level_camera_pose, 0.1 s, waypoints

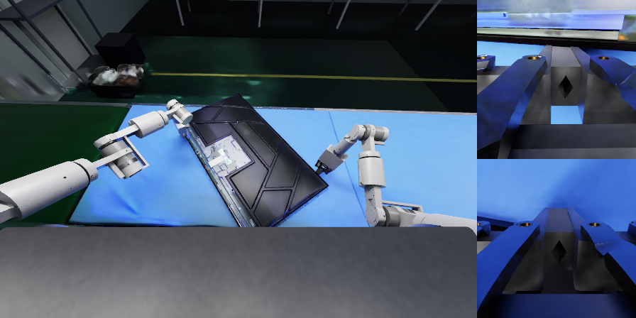R 451 821 405, 1 100 1, 68 0 -73, 0. L -358 818 666, -20 94 28, 50 35 -79, 0. Base. Camera 841, 0 86 51, 100 0 0
R613705351501600501568500427000 L410704416480594528550535421000 B500500500

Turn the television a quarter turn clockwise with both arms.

R613705351500600501568500427000 L408702411480594528550534421000 B500500499
